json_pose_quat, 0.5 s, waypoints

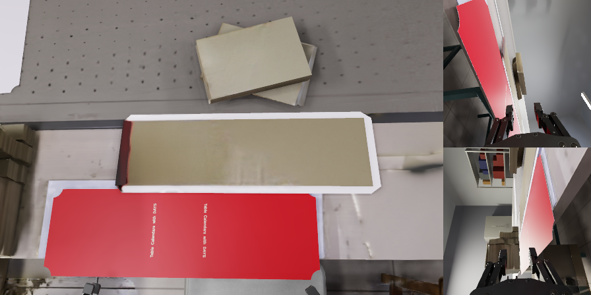R 128 -111 50, 82 57 -3, 1 -6 -100, 31. L 126 317 52, 98 -20 -2, 1 -7 100, 31. Camera 154 -3 864, 31 8 -95, 2 -100 -8
{"right": {"position": [0.128, -0.111, 0.050], "rotation": [0.610, -0.643, 0.314, -0.339], "gripper": 0.031}, "left": {"position": [0.126, 0.317, 0.052], "rotation": [0.528, 0.569, 0.434, 0.458], "gripper": 0.031}}

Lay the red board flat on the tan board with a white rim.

{"right": {"position": [0.125, -0.101, 0.038], "rotation": [0.628, -0.637, 0.326, -0.305]}, "left": {"position": [0.123, 0.315, 0.037], "rotation": [0.543, 0.555, 0.455, 0.437]}}
